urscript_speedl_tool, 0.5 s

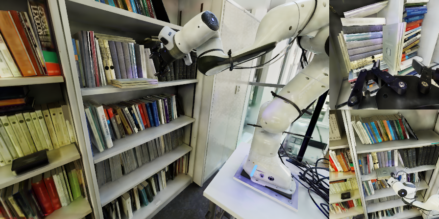R -60 12 723, -61 42 67, 28 91 -32, 87. Camera 567, 0 32 95, 100 -2 0

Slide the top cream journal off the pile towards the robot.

speedl(in_tool([-0.020, -0.005, 0.020, -0.04, 0.01, 0.00]), a=5)
rq_move(116)
